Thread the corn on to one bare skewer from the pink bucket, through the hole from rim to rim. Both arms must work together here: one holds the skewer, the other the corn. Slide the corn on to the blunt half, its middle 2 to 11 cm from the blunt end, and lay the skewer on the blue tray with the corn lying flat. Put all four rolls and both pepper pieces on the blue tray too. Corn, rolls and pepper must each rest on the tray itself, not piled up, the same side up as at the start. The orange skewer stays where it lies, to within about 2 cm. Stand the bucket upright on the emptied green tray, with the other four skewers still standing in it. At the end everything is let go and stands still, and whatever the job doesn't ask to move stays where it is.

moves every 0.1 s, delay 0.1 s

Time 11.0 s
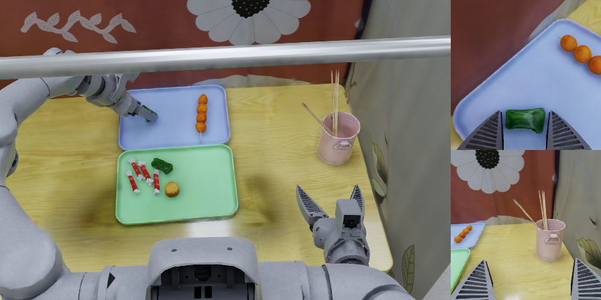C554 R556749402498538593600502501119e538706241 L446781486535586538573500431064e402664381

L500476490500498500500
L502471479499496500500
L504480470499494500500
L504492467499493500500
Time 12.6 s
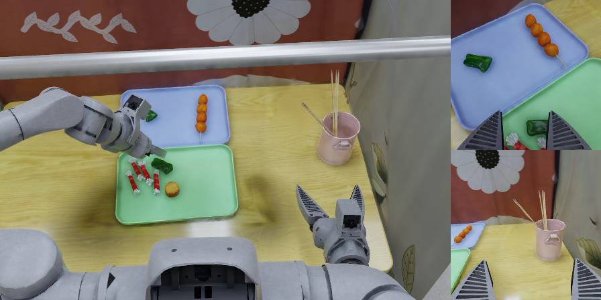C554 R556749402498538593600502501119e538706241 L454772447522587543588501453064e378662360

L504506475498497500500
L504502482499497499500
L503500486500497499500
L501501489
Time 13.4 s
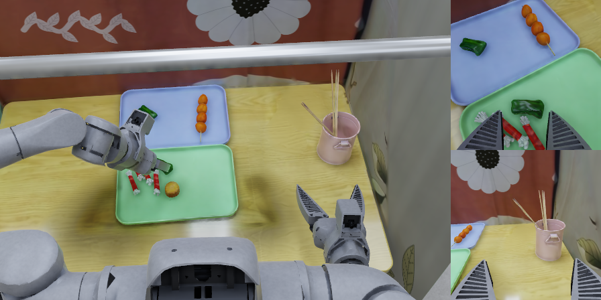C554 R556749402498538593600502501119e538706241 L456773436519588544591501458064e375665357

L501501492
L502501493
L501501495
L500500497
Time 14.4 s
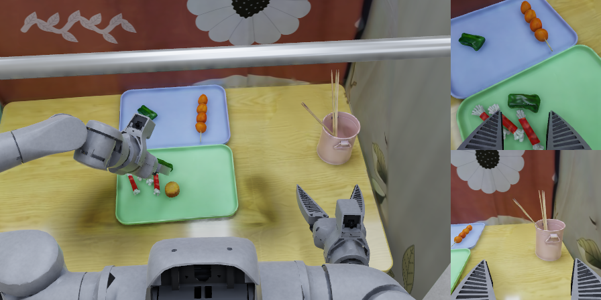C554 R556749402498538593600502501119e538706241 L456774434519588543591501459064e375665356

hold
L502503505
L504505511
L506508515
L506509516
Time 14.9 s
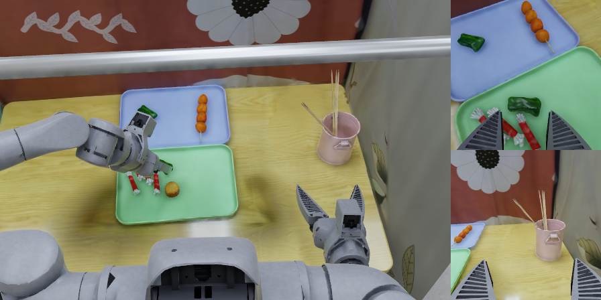C554 R556749402498538593600502501119e538706241 L457775437519588543592500460064e377666359

L506509514
L504506510
L502507506
L501508504
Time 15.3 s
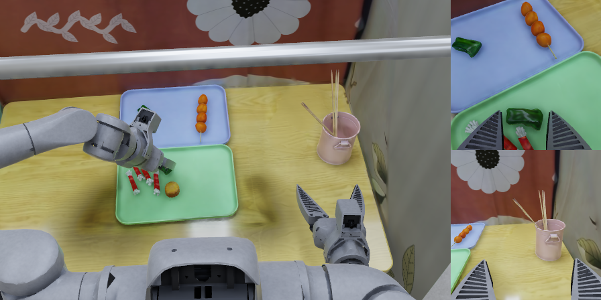C554 R556749402498538593600502501119e538706241 L458778441519588543591500460064e379667362

L501508503
L501506502
L501506502
L500506502
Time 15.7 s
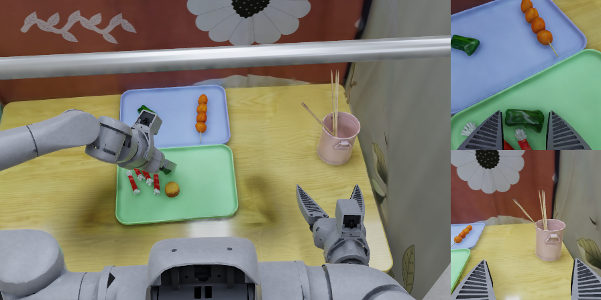C554 R556749402498538593600502501119e538706241 L459781441519588543591500460064e380668363

L500507502
L500506501
L500503501
hold
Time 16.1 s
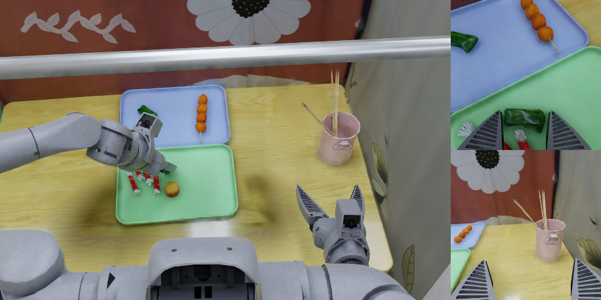C554 R556749402498538593600502501119e538706241 L459783441519588543591500460064e380669363

L500500502500500500495
L500500502500500500495
L500500501500500500492
L500500500500500500492
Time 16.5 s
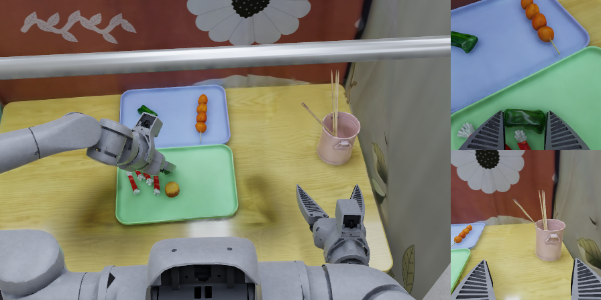C554 R556749402498538593600502501119e538706241 L459783442519588543592500460057e380669363

L500500500500500500492
L500500501500500500495
L500500501500500500495
L500500500500500500506
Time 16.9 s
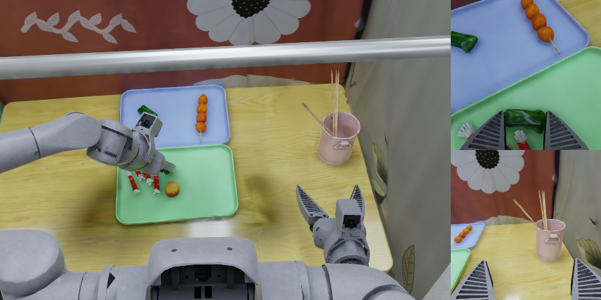C554 R556749402498538593600502501119e538706241 L459783442519588543592500460056e380669363

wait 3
L500493500
L500486500
L497476508500498500500
L494469517501496500500
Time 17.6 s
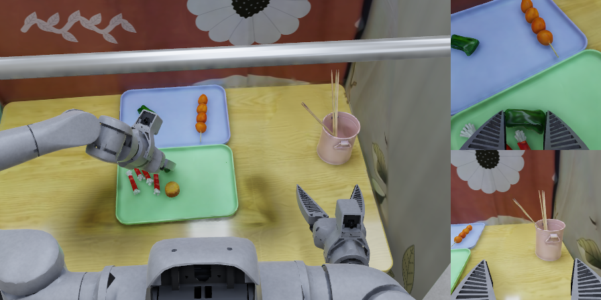C554 R556749402498538593600502501119e538706241 L459778442518588543592500461056e381668364

L490480528502494500500
L489493533501493500500
L490498534500493500500
L491497536501493499500
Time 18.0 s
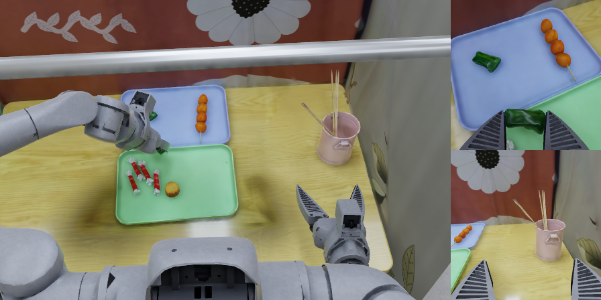C554 R556749402498538593600502501119e538706241 L453774455514588546595501470056e383665366

L492498535501493499500
L491498535501492499500
L493497535501492499500
L493497535501493499500
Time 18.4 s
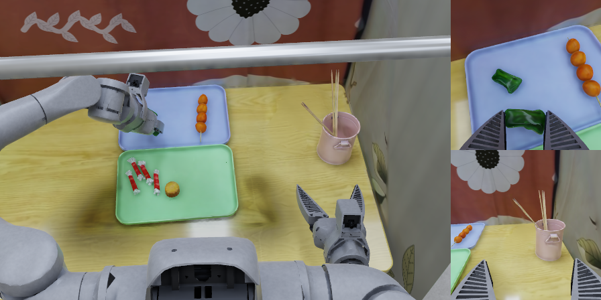C554 R556749402498538593600502501119e538706241 L448774469508587548598501480056e389666372

L493497535501493499500
L492498536501493499500
L493498535501493499500
L492498535501493500500e523506515
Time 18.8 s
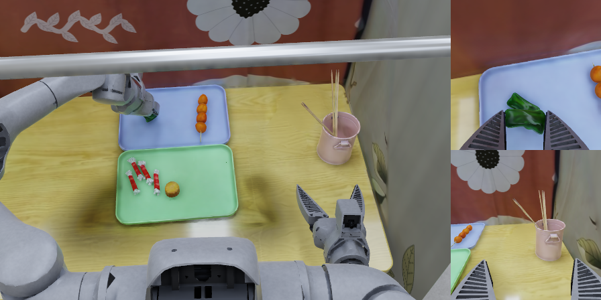C554 R556749402498538593600502501119e538706241 L444773484504586550600501491056e397666378

L493499534501493500500e526507515
L494507526500494500500
L495505523500495499500
L497503516500497499500
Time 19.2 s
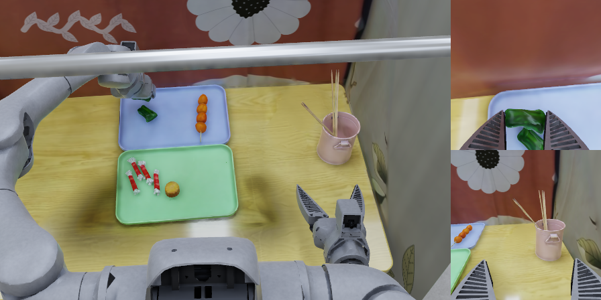C554 R556749402498538593600502501119e538706241 L440773497500585552600500501056e406668383

L499508508
L500512503499499501500
L500513501
L501511501
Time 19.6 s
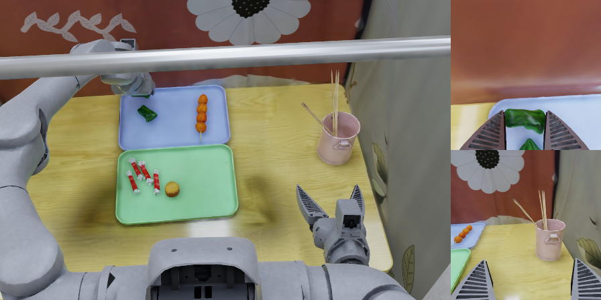C554 R556749402498538593600502501119e538706241 L440777500498586552600500502056e412669385

L501508501
L501506501
L501506500
L500506500e498506499
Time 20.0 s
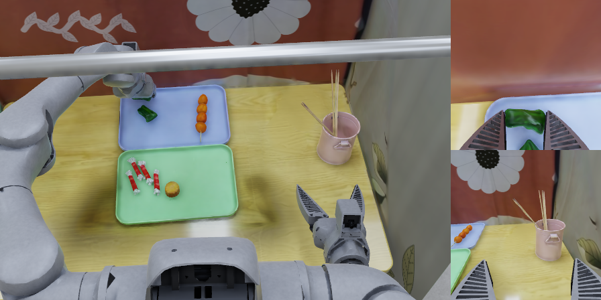C554 R556749402498538593600502501119e538706241 L440779500498586551600500502056e414670386

L500507500
L501510497
L501507497
L501503499500500500514
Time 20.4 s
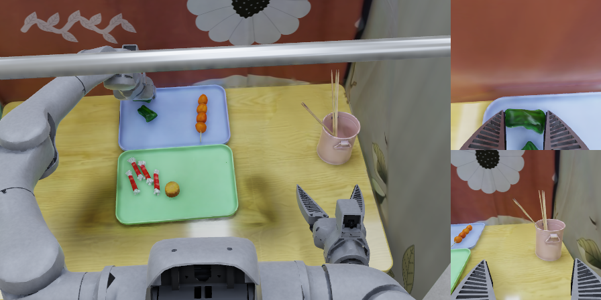C554 R556749402498538593600502501119e538706241 L440782500498586551600500502056e414672386

L501501499500500500509
hold
hold
hold
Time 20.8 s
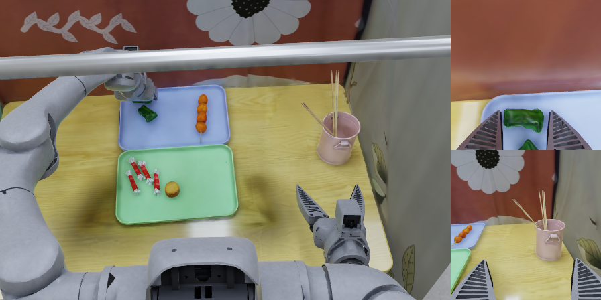C554 R556749402498538593600502501119e538706241 L440782500498586551600501502065e413672385

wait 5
L500493500
L500487500
L501477492500499499495
L502470483499498499495
L500481474499497500500
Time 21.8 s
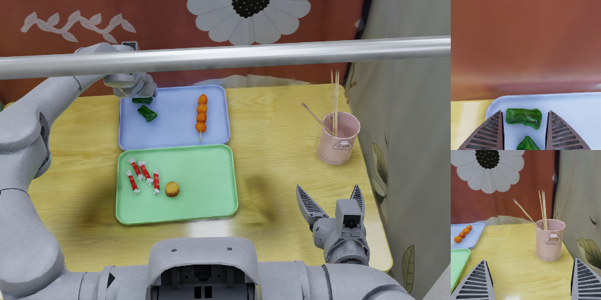C554 R556749402498538593600502501119e538706241 L440774497498586551600500505060e408671383

L501495467500496500500
L501503464499496500500
L501504463499495500495
L502502464499495499495
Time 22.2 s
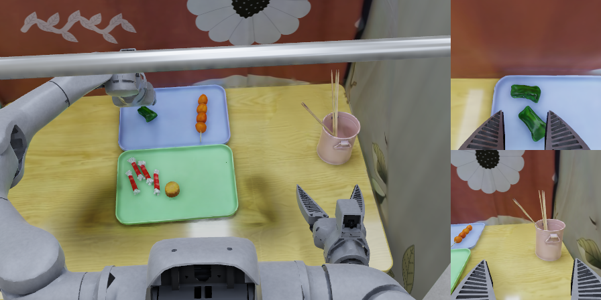C554 R556749402498538593600502501119e538706241 L441772483494586551599501511057e397671378

L502503464499496499492
L501502464499495499493
L501495468500495499500
L502486476502495500500
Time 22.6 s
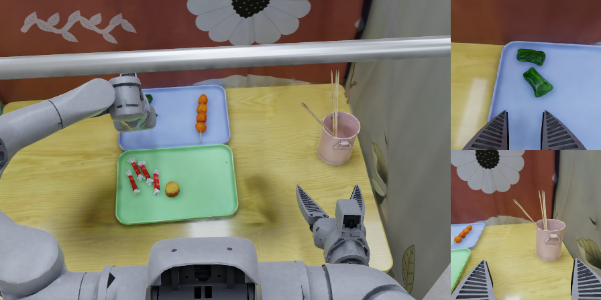C554 R556749402498538593600502501119e538706241 L442776466491588547598500517048e392666374

L503488474502495500495e503462499
L505486475503495499495
L507486476502496499492
L505492471501495499495e508471500
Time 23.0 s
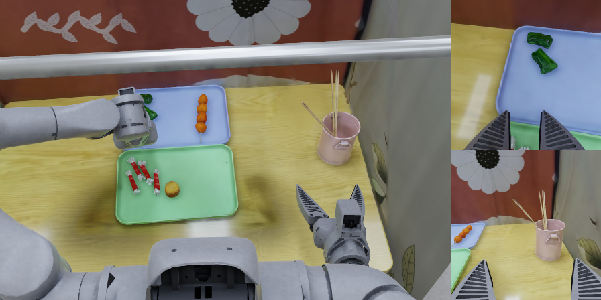C554 R556749402498538593600502501119e538706241 L442775452488588546597501525039e392654373

L505493471501495499500
L507491473501496499500
L505496469500496500495e514478503
L505496468501496500495e517478505
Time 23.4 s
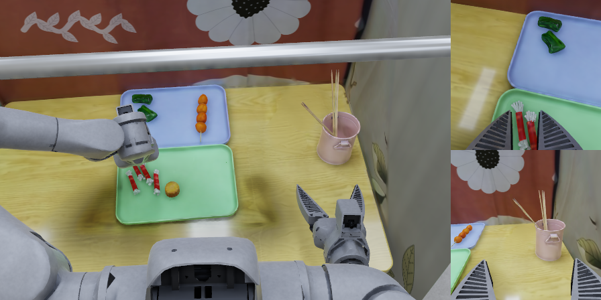C554 R556749402498538593600502501119e538706241 L442775438484588544595501532034e395647374

L507495472501497500492
L505496484500498500494
L501500484e512489503
L500500481500498500500e515488504
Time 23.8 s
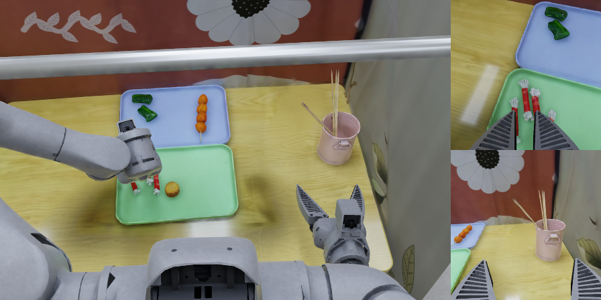C554 R556749402498538593600502501119e538706241 L443775428483588544593501536026e400642375

L504497485501498500500
L503499487
L501501488499498500500
L500501491e516488503
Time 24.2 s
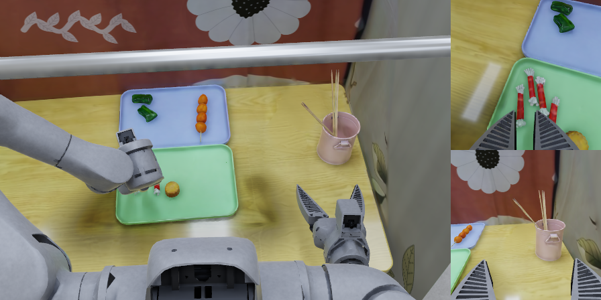C554 R556749402498538593600502501119e538706241 L444774423482588544592500539026e404639376

L501500492e520484504
L502496498
L501498496
L500500494500499500500e511494502
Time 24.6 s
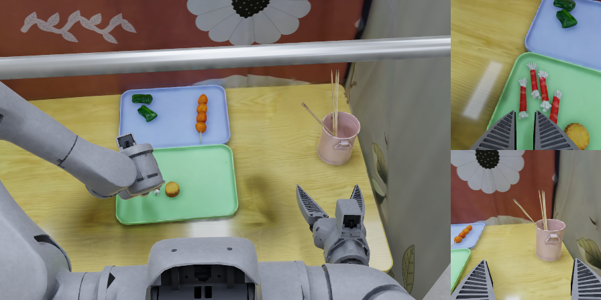C554 R556749402498538593600502501119e538706241 L445774420482588543592500539026e408636377

L500500494e513493503
L501499497
hold
hold
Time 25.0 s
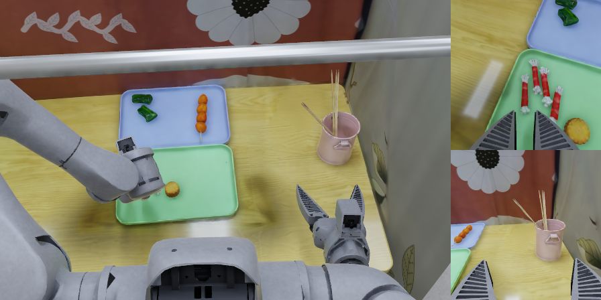C554 R556749402498538593600502501119e538706241 L445774418481588543592500540026e410634378

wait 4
L497502506500502500500
L494505512500505500500
L493506518500508500500
L494506519500509500500
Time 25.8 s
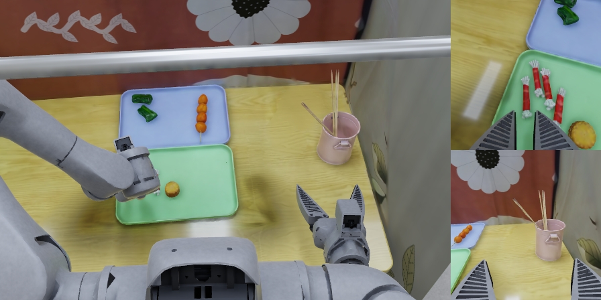C554 R556749402498538593600502501119e538706241 L442777422484589544594500535026e409634377

L495505517501508500500
L496503512501505500500
L498505507
L500507505500502500500
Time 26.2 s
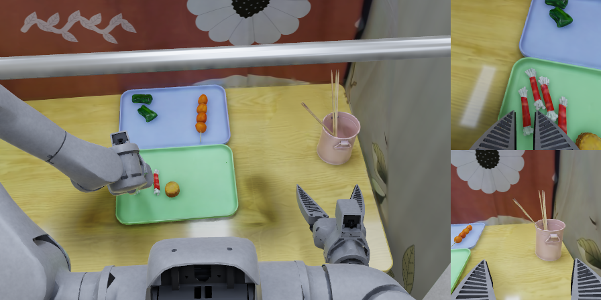C554 R556749402498538593600502501119e538706241 L441778427487588546596500528026e408633376

L500509502
L500508501
L500507500
L500506500
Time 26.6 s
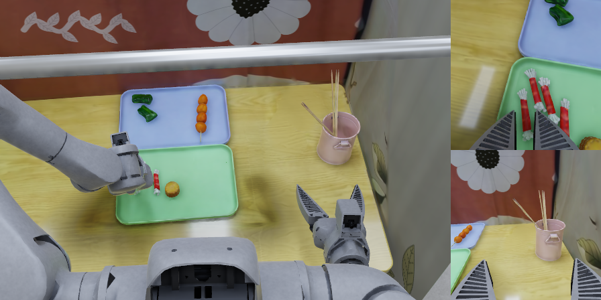C554 R556749402498538593600502501119e538706241 L440781427487588545596500527026e408635377

L501506501
L501506502
L501503502
L501501502
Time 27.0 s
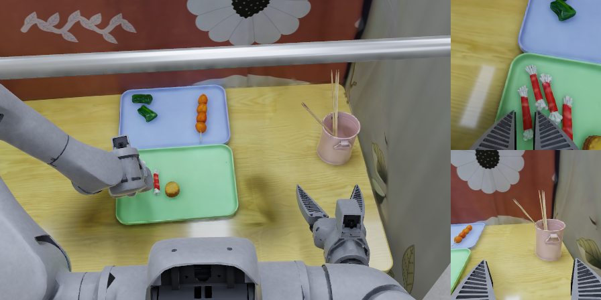C554 R556749402498538593600502501119e538706241 L440783427487588545596500527026e409637378

L501500502500501500495
L501500502500501500495
L501500501500501500492
L501500501500501500492
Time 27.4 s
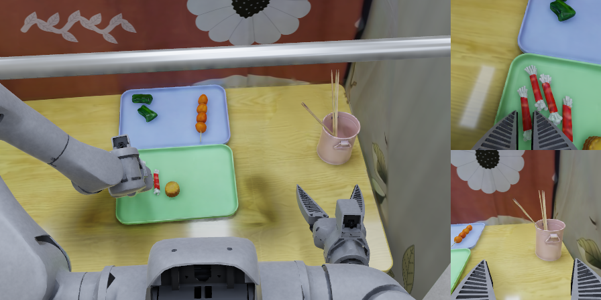C554 R556749402498538593600502501119e538706241 L440783427487588545596500527017e409637378

L501500500500501500493
L500500500500500500495
L500500500500500500495
L500500500500500500495
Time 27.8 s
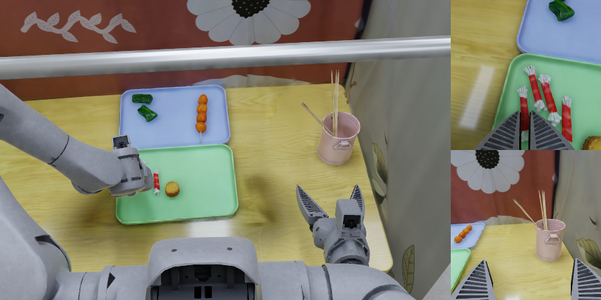C554 R556749402498538593600502501119e538706241 L440783427488588545597500526011e409637378

L500500500500500500506
hold
hold
hold
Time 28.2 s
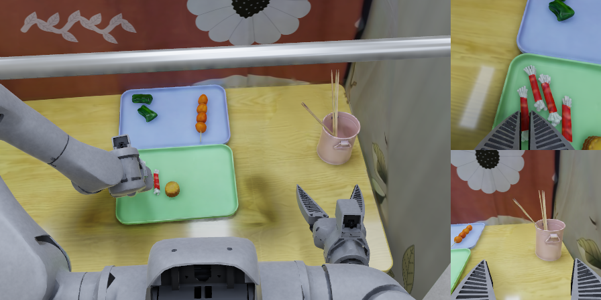C554 R556749402498538593600502501119e538706241 L440783427488588545597500526011e408636377

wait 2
L500493500
L500486500
L499476509
L497470517501500500500
L496479530
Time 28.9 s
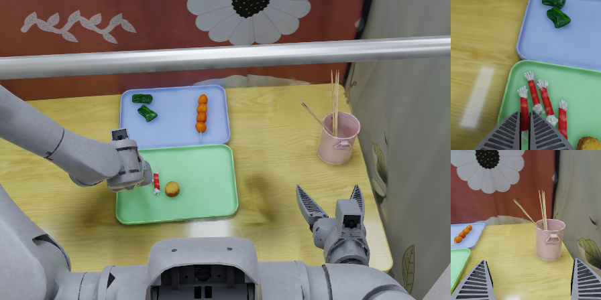C554 R556749402498538593600502501119e538706241 L440775430488588546597500525011e407632375

L495492536
L495499536501500501500e498508503
L496501534e498511505
L494503533500500500500
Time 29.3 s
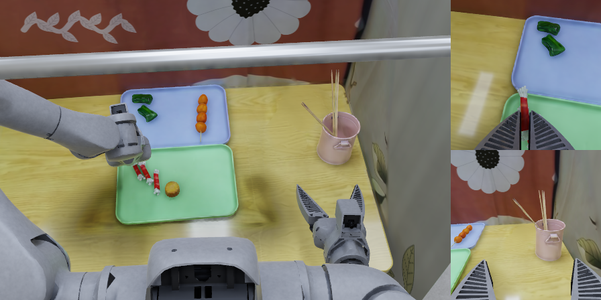C554 R556749402498538593600502501119e538706241 L439773445488587547597500525011e407631374

L495502535501501500500
L496501535
L497501534
L497502534501500500500e502515508
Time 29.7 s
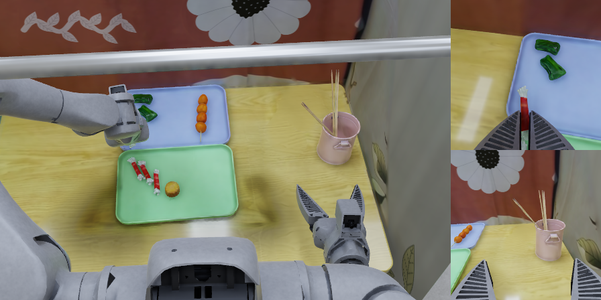C554 R556749402498538593600502501119e538706241 L436773461488586549597500524011e408635377

L497504534e500519508
L493508528500500501500
L495507524
L500503517
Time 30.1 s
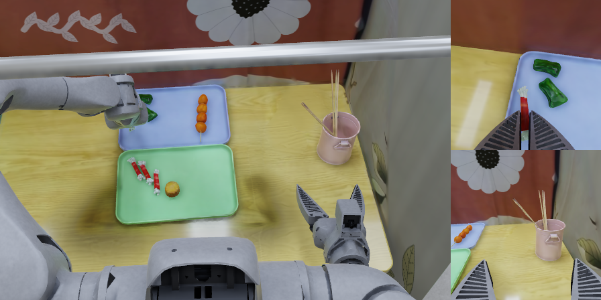C554 R556749402498538593600502501119e538706241 L435774473487586550597501523011e410640380

L501508509e499512504
L502513504e497514503
L497517500
L499512500
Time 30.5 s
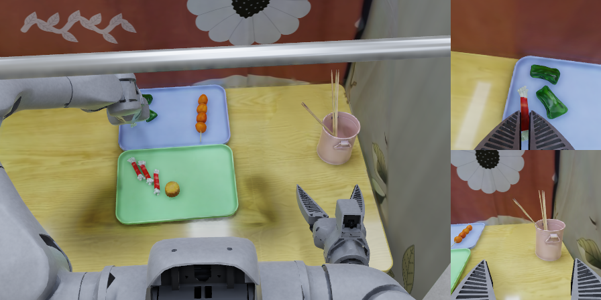C554 R556749402498538593600502501119e538706241 L434778476487586550597501523011e411644382

L502506501
L503505501
L503505502
L503506502
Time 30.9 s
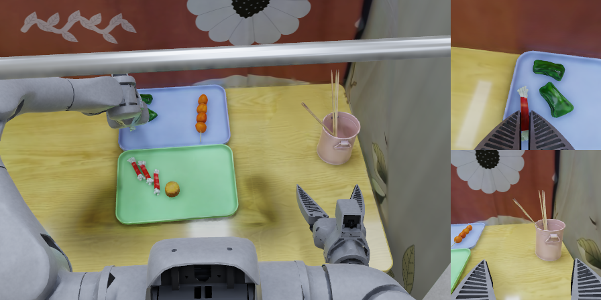C554 R556749402498538593600502501119e538706241 L434780476487586549597501523011e412647382

L502505502
L502505502e497506500
L502503502e496505500
L499503500501500500514
